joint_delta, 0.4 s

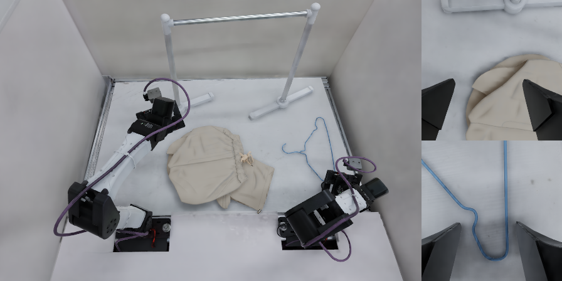R joints -66 54 16 -22 -38 -46, 153 -439 22, 72 -10 -69, -15 -99 -1, 72. L joints -23 75 64 -35 -25 -34, 343 221 190, 73 15 -66, 31 -94 13, 87. Camera -161 47 956, 49 0 -87, -1 -100 -1

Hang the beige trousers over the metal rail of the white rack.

R463446576341480455501
